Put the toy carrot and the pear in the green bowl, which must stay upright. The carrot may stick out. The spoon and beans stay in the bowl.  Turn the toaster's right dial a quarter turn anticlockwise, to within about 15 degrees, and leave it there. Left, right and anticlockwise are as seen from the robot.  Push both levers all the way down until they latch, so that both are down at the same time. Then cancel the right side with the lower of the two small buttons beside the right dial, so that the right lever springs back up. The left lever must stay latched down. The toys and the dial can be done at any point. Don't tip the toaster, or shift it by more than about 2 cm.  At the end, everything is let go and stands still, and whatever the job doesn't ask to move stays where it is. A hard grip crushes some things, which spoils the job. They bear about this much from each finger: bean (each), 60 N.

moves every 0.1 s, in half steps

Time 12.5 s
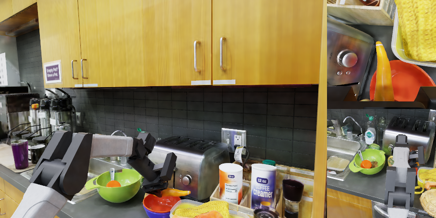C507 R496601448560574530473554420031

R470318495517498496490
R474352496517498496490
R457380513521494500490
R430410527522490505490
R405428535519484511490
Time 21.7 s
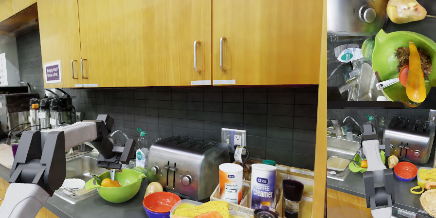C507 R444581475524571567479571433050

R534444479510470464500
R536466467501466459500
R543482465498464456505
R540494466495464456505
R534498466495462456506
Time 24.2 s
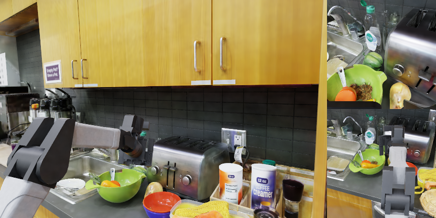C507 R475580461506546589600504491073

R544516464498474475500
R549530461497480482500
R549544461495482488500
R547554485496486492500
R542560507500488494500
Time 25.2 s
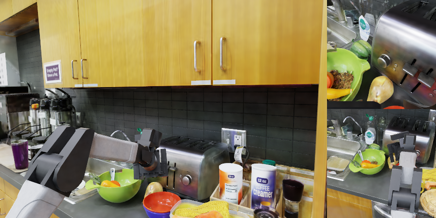C507 R487592459502546589600493501073

R501530511497496500500
R499532510
R497534510
R494536508496496502500
R492536509496496502500
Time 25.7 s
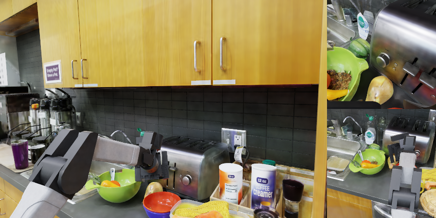C507 R488594461502547588600494501073

R492530509
R492524506
R493520505
R496518505
R496518505
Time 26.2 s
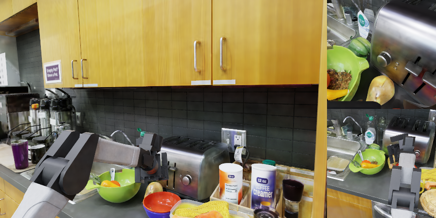C507 R488596462502547588600494501073

R495518503
R496518502
R496512502
R496506502
hold
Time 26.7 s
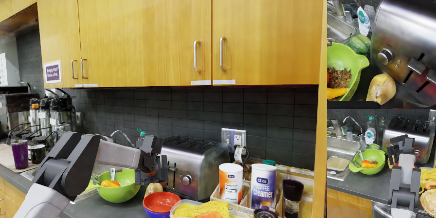C507 R487598462501548587600494502073

hold
hold
hold
hold
R501514517
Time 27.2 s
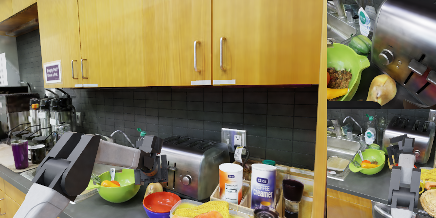C507 R487598462501548588600494503073

R503528534503498500500
R503528531
R499534528
R502524528
R504516529
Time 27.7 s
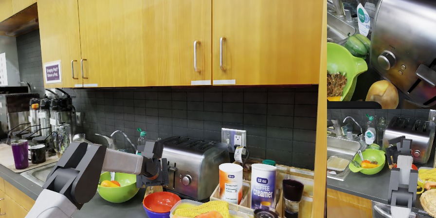C507 R488604469499546589600493504073

R503512518500500500500
R502516513
R504518511
R502520510
R502518507
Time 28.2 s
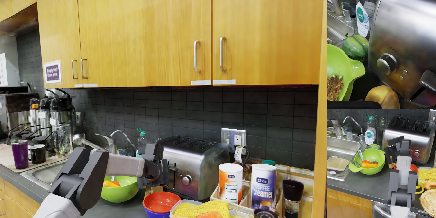C507 R488607473499546589600493505073

R500518506
R502516507
R502518507
R503516503
R501512498
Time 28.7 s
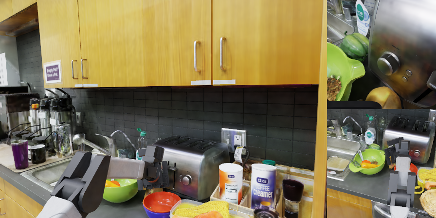C507 R488609474498546589600493506073

R503508497
R503504497
R503504497
R503504497
R503504497
R503502500
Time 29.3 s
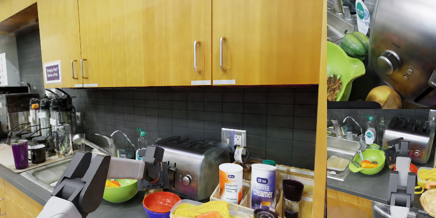C507 R488610474498546589600493506073

R503502500
hold
hold
hold
R500502500502502501460
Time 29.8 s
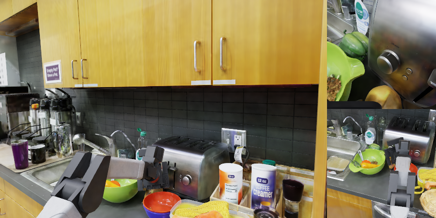C507 R488610474499547588600493505067

R500502500502500501460
R500502500500500500460
R500504497500500500460
R501504498500500500460
R500504497500500500460
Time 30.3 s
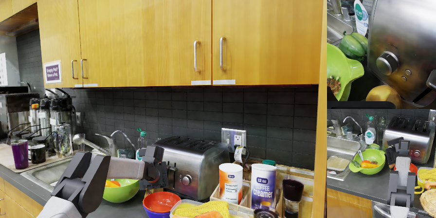C507 R488609474499546589600493504059

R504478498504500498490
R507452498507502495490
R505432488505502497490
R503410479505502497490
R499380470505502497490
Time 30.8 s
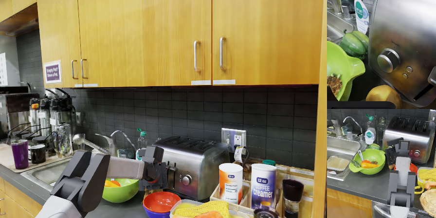C507 R487609473499548588600494504059

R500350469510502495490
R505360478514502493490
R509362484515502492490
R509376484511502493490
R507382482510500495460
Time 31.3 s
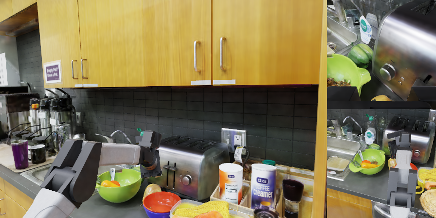C507 R486595470499547588600494504014

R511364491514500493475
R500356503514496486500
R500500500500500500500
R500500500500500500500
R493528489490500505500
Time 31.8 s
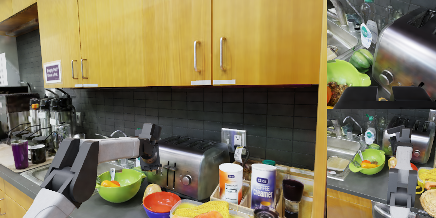C507 R486590470499548588600494504000

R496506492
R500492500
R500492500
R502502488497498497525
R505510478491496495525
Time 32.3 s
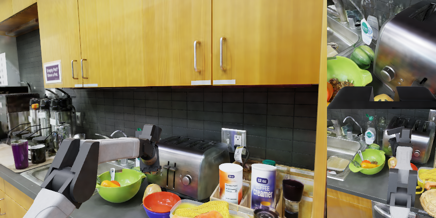C507 R485591469499549587600495504005

R506520471487494494540
R509520468488494492523
R513514472492494491514
R511510475492496494500
R511500478494496495524
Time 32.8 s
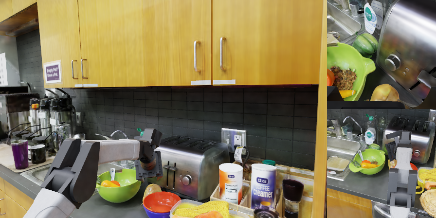C507 R484597465496557582599494509056

R512494479497498495524
R514494478498498493512
R515496476495498493500
R516494475495498493500
R518480481500498494500
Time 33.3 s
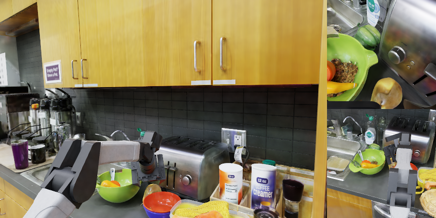C507 R484601463495561579599493511074

R520476483502500494500
R519476484
R517476486
R518472489
R518468489504502495500
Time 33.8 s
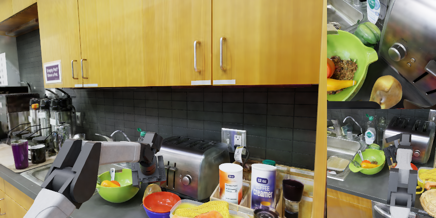C507 R484602462495562579599493512074

R516468490504502495500
R511468493
R504472498
R497482500
R497496500
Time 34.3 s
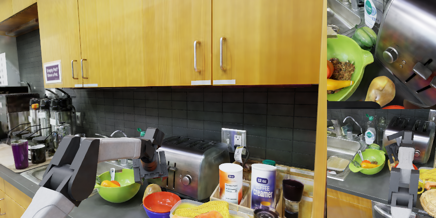C507 R486597461497560580599490511074

R497508500
R497512500
R497510500
R497510500
R497510500
R497508500
R498510499
R500508500
R500508500
R500506500
R500506500
R500506500
R500506500
R500504500
R500504500
R500520513502496501500
R498536524502494501500
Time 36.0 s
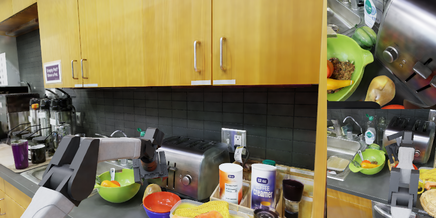C507 R487597461497560580599490511074

R499550536503492503500
R498556540502490504500
R496540533503490503500
R491524529504490501500
R491510529507490501500
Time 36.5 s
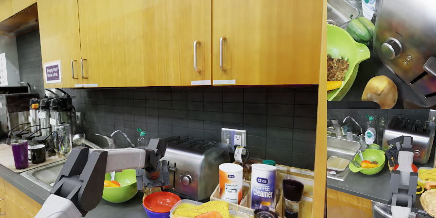C507 R488607465495561579599492512074

R490508531507490501500
R486510522504492501500
R484518518503492503500
R484520518502492501500
R483520520502494501500
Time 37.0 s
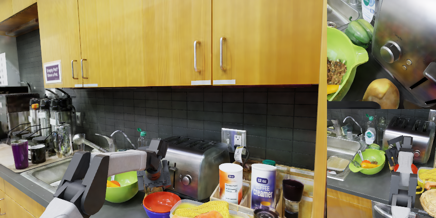C507 R489608467494559580599491513074

R483520520502494501500
R483520520502494501500
R485516521503494503500
R486512517503494503500
R486508514502494501500
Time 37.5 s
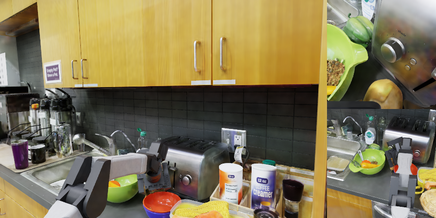C507 R488611468494559580599492514074

R484504513502494501500
R486502514503494503500
R484504513503494503500
R484506510
R488506505
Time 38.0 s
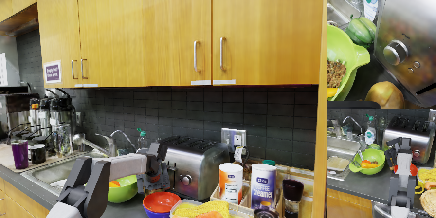C507 R487612469492559581598492516074

R493502505
hold
hold
hold
hold
hold
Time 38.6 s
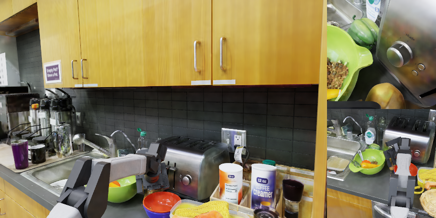C507 R486612470491558581598493517074

R501498498500502500460
R501500498500502500460
R501500498498502499460
R503500497498502499460
R501500498500502497460
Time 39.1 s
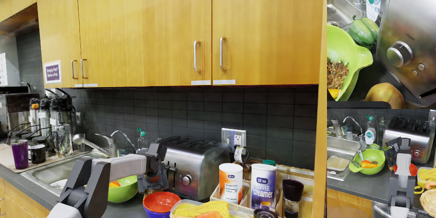C507 R486612470491558581598493517063

R501500498500502497460
R507472501504502495490
R510442501508502494490
R514418502516496490490
R519396503524490487490
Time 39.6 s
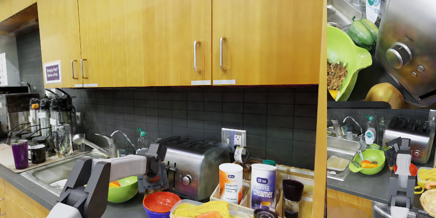C507 R486612471491557582598491517063

R512374492524486487490
R503356481520484488490
R507324477523490488490
R510352482520494488490
R509342484522496490490
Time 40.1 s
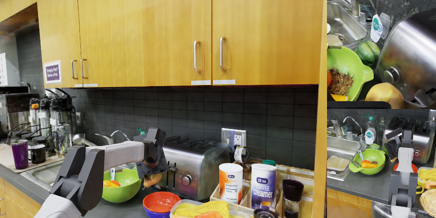C507 R486592470489548587596484522063

R493362486516500485490
R482366493515504479490
R471380504511510465490
R451404511506514455490
R428432523503510463490
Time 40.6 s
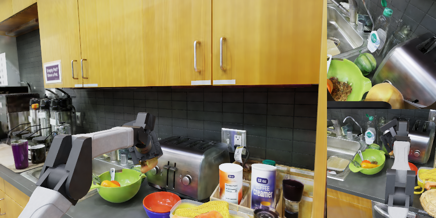C507 R483579471497546589594472518063

R421458522499508476490
R432470518500508484490
R469468505502510488490
R487480500501512493490
R494492498498510496490
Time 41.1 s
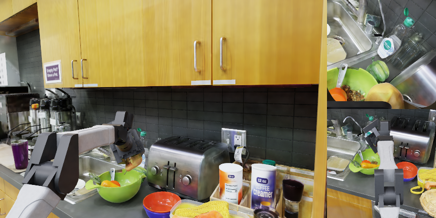C507 R467579476501549587591463519063

R493504499496508499490
R490502499497506500490
R487508502
R488512505497504500490
R489520504
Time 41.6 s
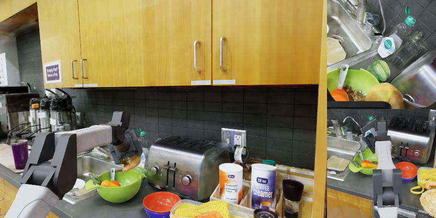C507 R465579477503550587591463518063

R492524504494504500490
R492528504493502502490
R492532504493502502490
R492526506496502502490
R494514508
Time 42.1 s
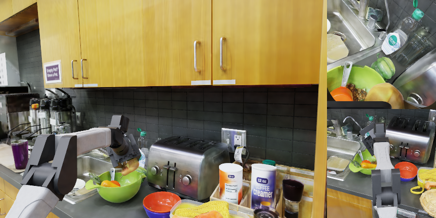C507 R463584477503553585592465519063

R495506506
R498506506
R500506506
R502506504
R502506504
R502506504
R500506503
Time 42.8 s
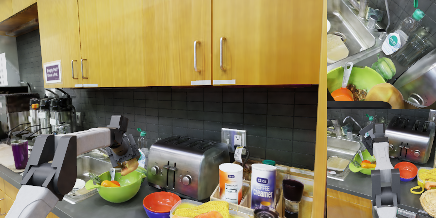C507 R462584477503553585592465519063

R500506503
hold
R499496502
R499494502
R500494500
R500494500
R500496500
R500496500
R500496500
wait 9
R499526502497500500490
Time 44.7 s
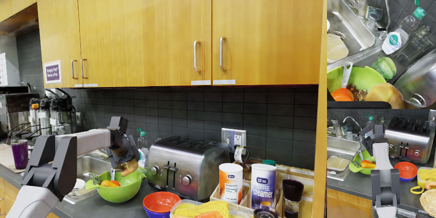C507 R462585477503553585592465518063

R499550504
R499562504
R495588493487500502490
R495590490486500504490
R496586492487500502490
